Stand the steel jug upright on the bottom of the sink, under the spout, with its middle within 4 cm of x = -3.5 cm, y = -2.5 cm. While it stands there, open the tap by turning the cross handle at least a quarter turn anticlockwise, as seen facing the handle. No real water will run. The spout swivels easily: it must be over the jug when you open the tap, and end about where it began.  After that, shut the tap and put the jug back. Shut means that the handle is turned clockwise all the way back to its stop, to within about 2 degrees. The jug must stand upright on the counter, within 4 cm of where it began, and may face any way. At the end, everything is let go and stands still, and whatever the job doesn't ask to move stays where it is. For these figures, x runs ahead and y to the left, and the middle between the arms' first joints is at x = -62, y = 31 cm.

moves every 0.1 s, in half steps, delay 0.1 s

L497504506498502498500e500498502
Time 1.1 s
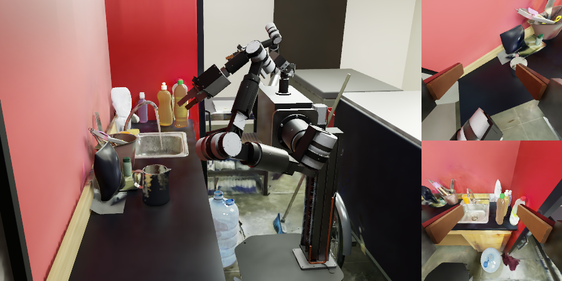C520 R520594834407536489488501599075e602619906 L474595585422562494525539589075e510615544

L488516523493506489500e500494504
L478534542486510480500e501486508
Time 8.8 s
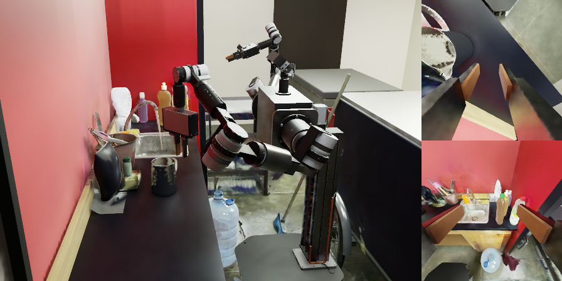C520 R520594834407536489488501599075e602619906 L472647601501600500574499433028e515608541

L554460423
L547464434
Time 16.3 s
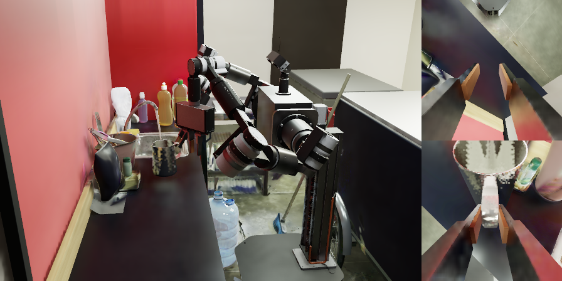C520 R460664673451575455434501575019e483597789 L484638584501600500574500433028e527607528

R499496592500534502490
R494496594500532502490e506476537
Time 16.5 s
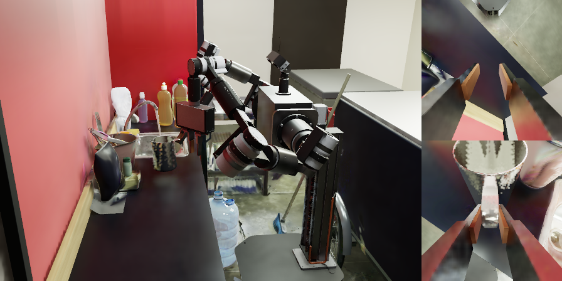C520 R460664683445575463445501583019e485592793 L484638584501600500574500433028e527607528

R490498599500530500490e503480545
R490500601498530500490
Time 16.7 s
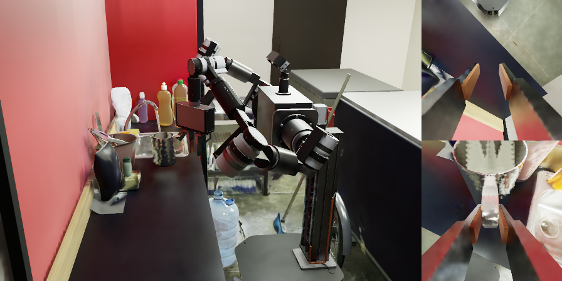C520 R459663692441575469453500588019e485590796 L484638584501600500574500433028e527607528

R483502607500530500490
R479502604500530500490
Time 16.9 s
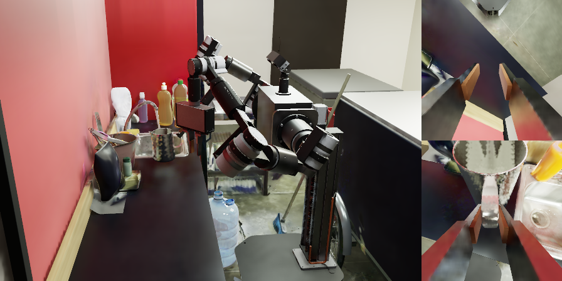C520 R458664706438575477466501594019e486587802 L484638584501600500574500433028e527607528

R479502606500530500490
R479504606500530500490
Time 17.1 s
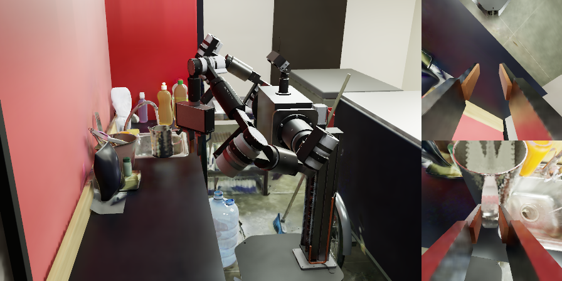C520 R456664718435575485477501597019e487585808 L484638584501600500574500433028e527607528

R479506606500532502490
R479508604500530502490
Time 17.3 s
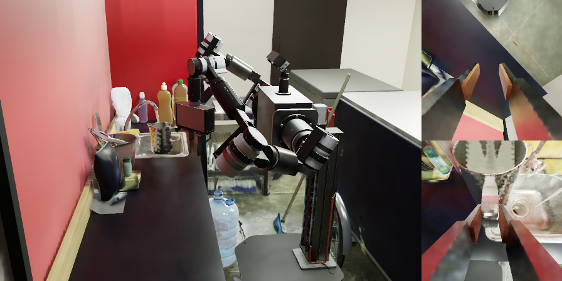C520 R454664726434575490486501599019e487584812 L484638584501600500574500433028e527607528

R476528596500528500490
R472546594500530500490
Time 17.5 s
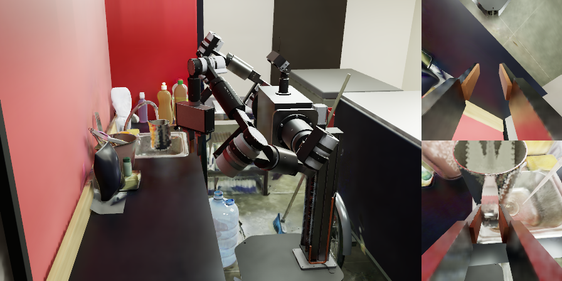C520 R451666740433574500501501600019e488583818 L484638584501600500574500433028e527607528

R470562579500528500490
R469574567500526498490
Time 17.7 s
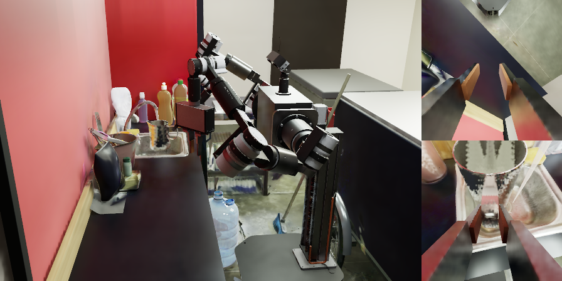C520 R448672750433574507512501599019e486586822 L484638584501600500574500433028e527607528

R471582565500528498490
R471584563500528500490
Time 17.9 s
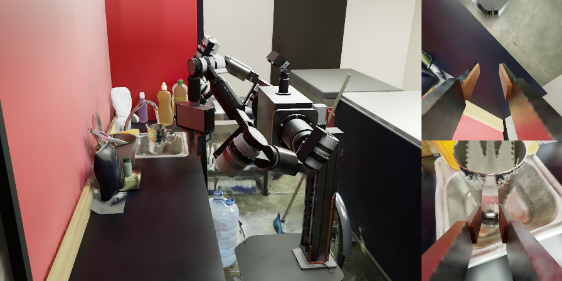C520 R444680757435574514522501597019e484590822 L484638584501600500574500433028e527607528

R482580542500516500490
R489578525502506500490
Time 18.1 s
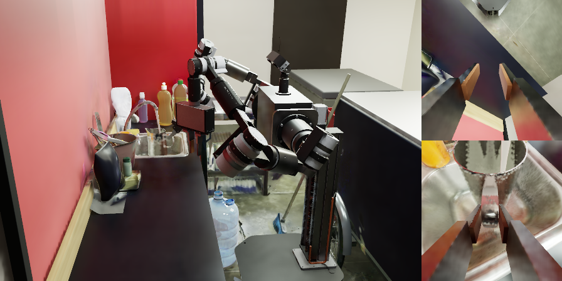C520 R442689763436574520531501595019e481595822 L484638584501600500574500433028e527607528

R497566512
R500558502
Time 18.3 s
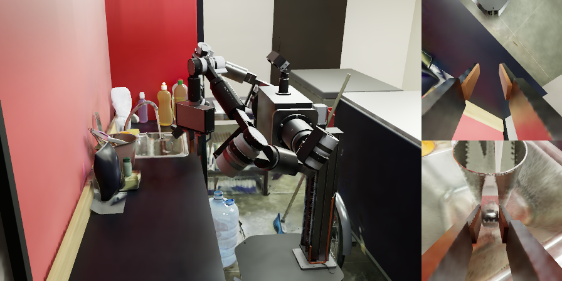C520 R441695765436574521532501595019e479599822 L484638584501600500574500433028e527607528

R502536500
R502518500
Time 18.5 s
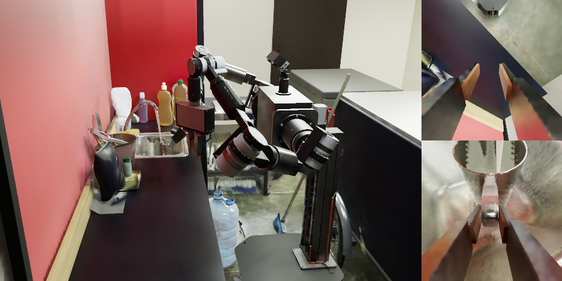C520 R441702766436574522532500595019e477603820 L484638584501600500574500433028e527607528

R500508500500500500516
R500502500500502500516
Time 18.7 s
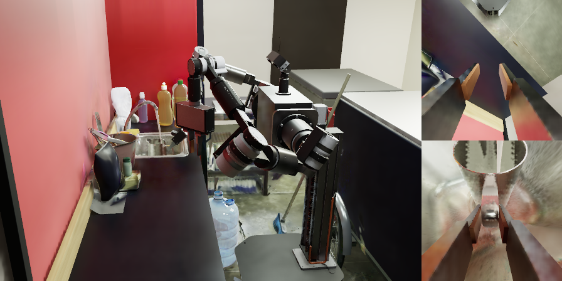C520 R441704766437574522532500595019e476604820 L484638584501600500574500433028e527607528

R500500500500502500508
hold
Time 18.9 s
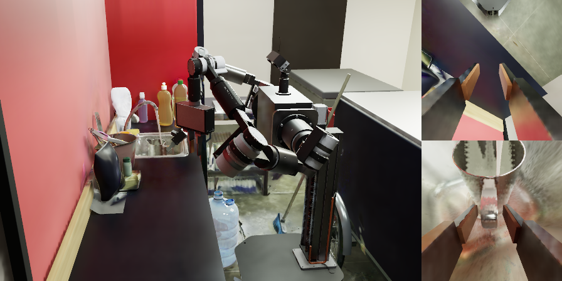C520 R441704766437574522533500594035e476604819 L484638584501600500574500433028e527607528

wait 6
R502472498
R504442498
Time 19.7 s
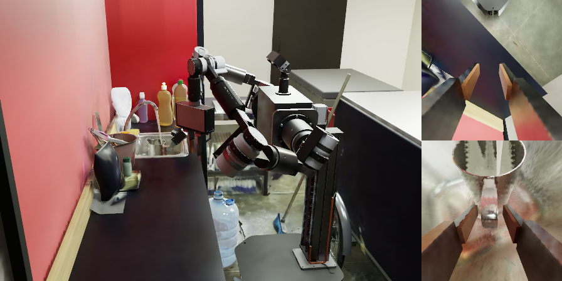C520 R441704766437574522533500594035e476604819 L484638584500600500574500433028e527607528

R499428488506496501500
R498426478512494501500
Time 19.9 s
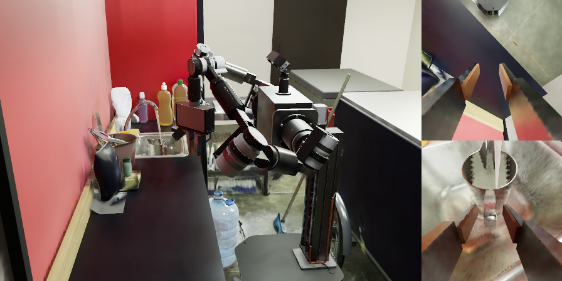C520 R441698765437574522533500594035e478600820 L484638584500600500574500433028e527607528

R498440464520490504500
R495454455528486505500
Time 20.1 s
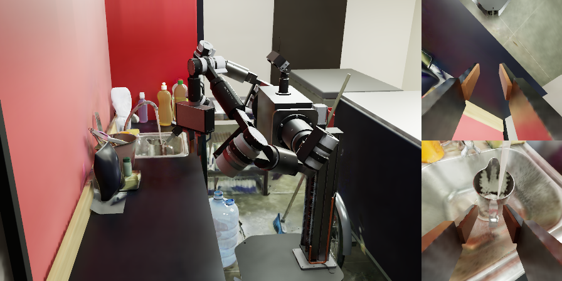C520 R441688762436572525530493595035e480595816 L484638584500600500574500433028e527607528

R491462453530484505500
R487462452530484505500
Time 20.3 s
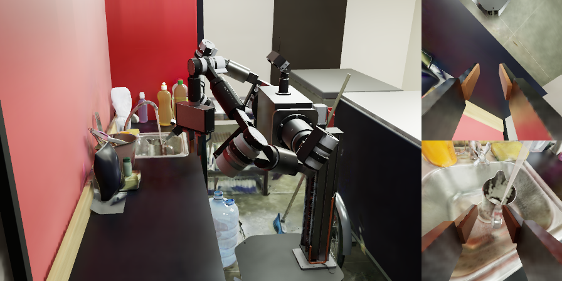C520 R440684757433568529525483595035e482593808 L484638584500600500574500433028e527607528

R479466454528486497500
R472470455529486491500
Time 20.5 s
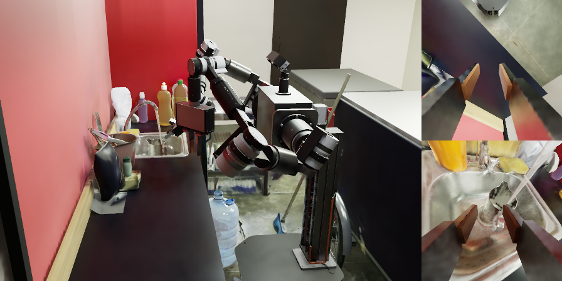C520 R439681753430564532521475595035e483591802 L484638584500600500574500433028e527607528

R466474460527486491500
R459478466527488489500
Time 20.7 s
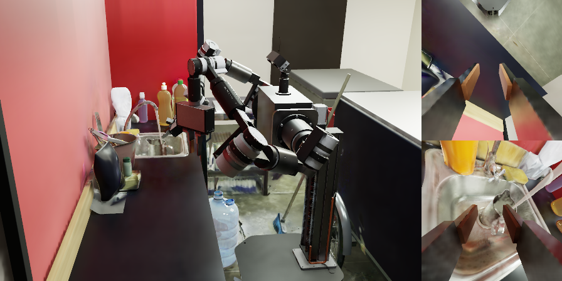C520 R435677748431563536513462591035e485591795 L484638584500600500574500433028e527607528

R450486481528488487500
R446492496528488487500
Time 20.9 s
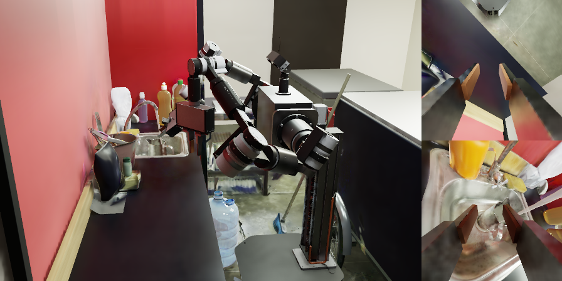C520 R431675745432562539509454588035e485592791 L484638584500600500574500433028e527607528

R435504521528488487500e482532500
R427514541528486487500e476536516
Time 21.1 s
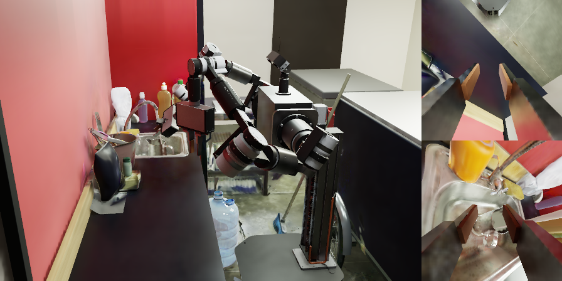C520 R423674745433561543500442581035e484594789 L484638584500600500574500433028e527607528

R437516544523490488500
R448514541521492492500
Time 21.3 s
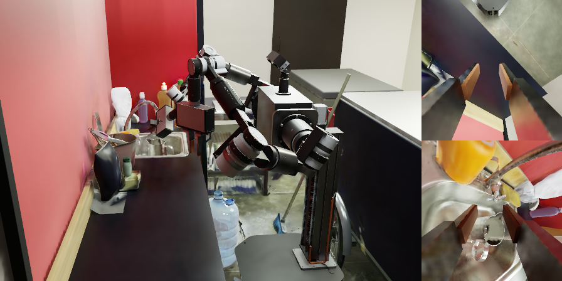C520 R416675750434560546493434575035e482598790 L484638584500600500574500433028e527607528

R471508523511496495500
R495502506
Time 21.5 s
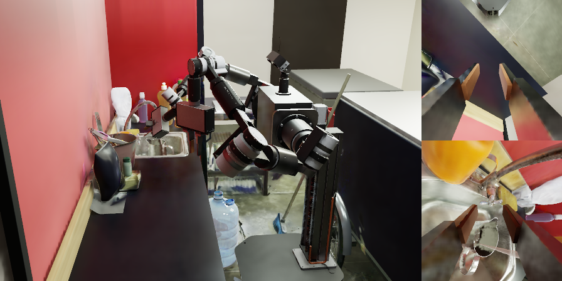C520 R411677753434558548489430570035e481599791 L484638584500600500574500433028e527607528

hold
hold
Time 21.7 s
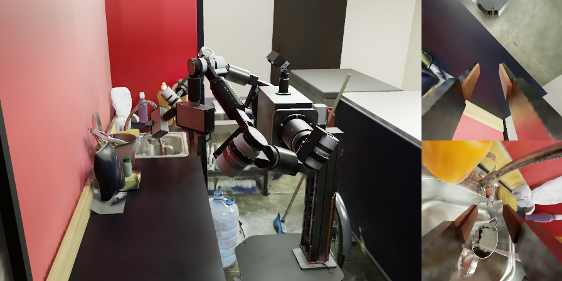C520 R411677754435558548489430570035e481600792 L484638584500600500574500433028e527607528

hold
R489510509
R476520518
R469528525
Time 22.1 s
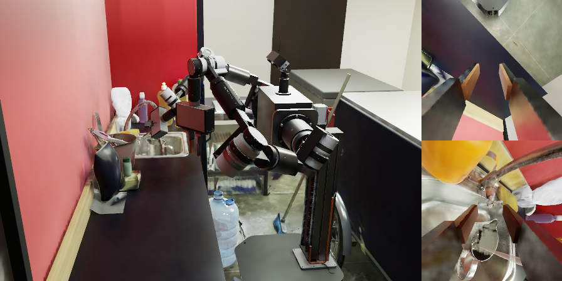C520 R409678755435558548489430570035e480601792 L484638584500600500574500433028e527607528

R465534529
R470534521
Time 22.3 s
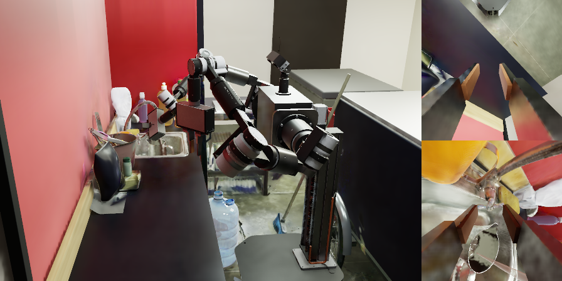C520 R405681757434558548489430570035e479603794 L484638584500600500574500433028e527607528

R474534513
R488528497e488532499
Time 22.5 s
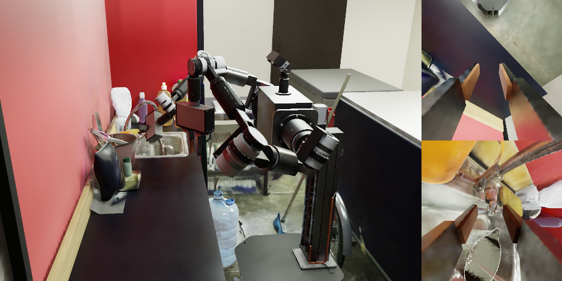C520 R403684759435558548489430570035e478605794 L484638584500600500574500433028e527607528

R500524484e491532489
R504526480
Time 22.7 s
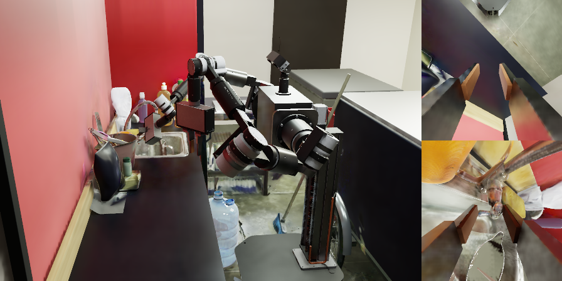C520 R401688758435558548489430570035e476609794 L484638584500600500574500433028e527607528

R504526480
R503528486
